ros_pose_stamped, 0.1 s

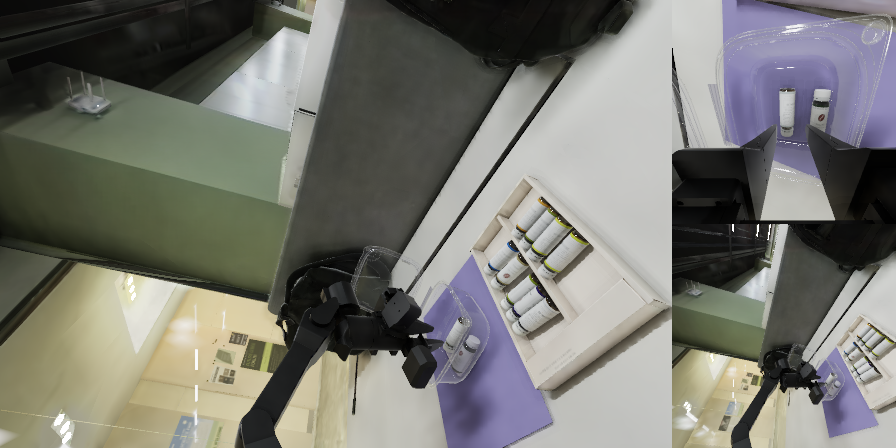R 546 103 72, 22 7 -97, -94 -26 -23, 33. Camera 195 -382 390, 78 61 -13, 5 -28 -96
pose: {position: {x: 0.5464, y: 0.1031, z: 0.0718}, orientation: {x: -0.791, y: 0.601, z: -0.068, w: 0.093}}
gripper: {position: 0.0329}

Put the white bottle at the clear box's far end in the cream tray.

pose: {position: {x: 0.5496, y: 0.1063, z: 0.0571}, orientation: {x: -0.791, y: 0.601, z: -0.066, w: 0.095}}
